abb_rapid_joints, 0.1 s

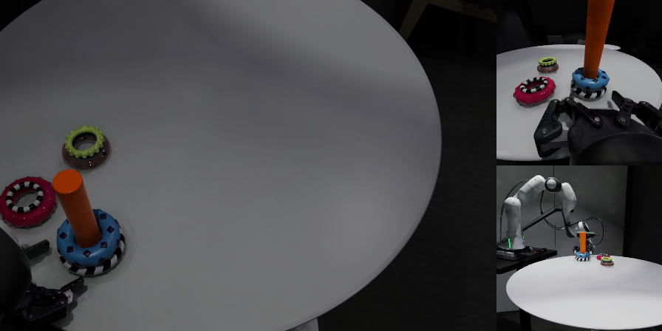R joints 37 49 -2 -108 -72 104 -22, 546 107 26, 40 -86 -32, -91 -42 1, 88. Camera -2 -7 938, 55 -19 -81, -34 -94 -1
MoveAbsJ [37.0,48.8,-1.6,-108.3,-72.3,104.4,-22.3], vmax, fine, tool0;
g_MoveTo 88.0;

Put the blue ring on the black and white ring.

MoveAbsJ [37.8,49.0,-1.7,-107.2,-71.8,102.0,-22.8], vmax, fine, tool0;
